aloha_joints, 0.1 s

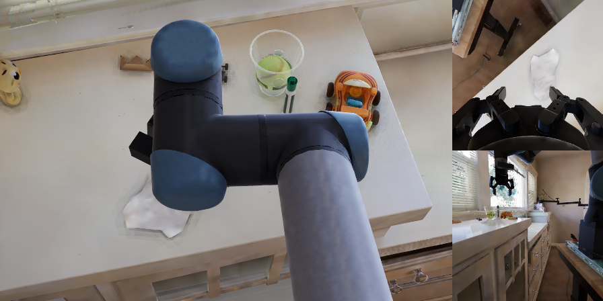R joints -210 -80 106 -116 -90 210, 522 -144 177, -1 0 -100, 86 50 -1, 85. Camera 162 25 1004, 39 -24 -89, -52 -86 0
[-3.661, -1.396, 1.856, -2.028, -1.571, 3.665, 1.00]

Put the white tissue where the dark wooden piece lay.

done
